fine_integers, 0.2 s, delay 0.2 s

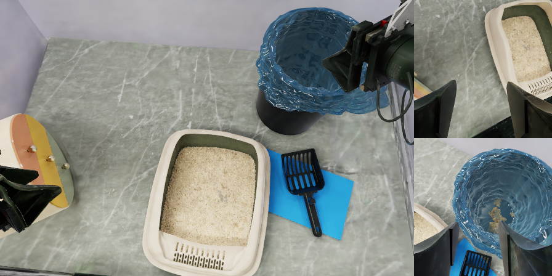R 455 -203 390, 77 45 -46, 52 -85 3, 49. L 227 280 308, 73 -47 -50, -38 -88 27, 60. Camera 156 -5 770, 34 3 -94, 8 -100 0
45453,-20263,39031,-23799,-6989,-14685,4914,22650,28045,30845,23817,-3056,12589,5955

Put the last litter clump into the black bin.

43115,-20834,39228,-24950,-5752,-14128,5024,22675,28070,30871,23822,-3073,12606,5994
